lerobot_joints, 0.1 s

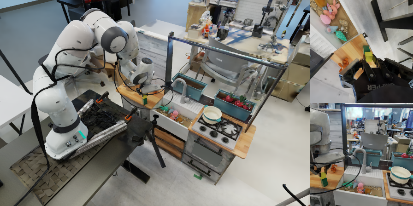R joints -25 43 17 -123 -3 169 -71, 550 -33 258, 9 17 -98, -87 49 1, 29. Camera -171 -677 1152, 56 42 -71, 60 -80 0
{"j1.pos": -25.3, "j2.pos": 43.2, "j3.pos": 17.1, "j4.pos": -123.5, "j5.pos": -3.2, "j6.pos": 168.6, "j7.pos": -71.0, "grip.pos": 34}

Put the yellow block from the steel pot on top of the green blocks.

{"j1.pos": -24.9, "j2.pos": 43.8, "j3.pos": 16.7, "j4.pos": -122.9, "j5.pos": -3.5, "j6.pos": 168.7, "j7.pos": -70.9, "grip.pos": 6}
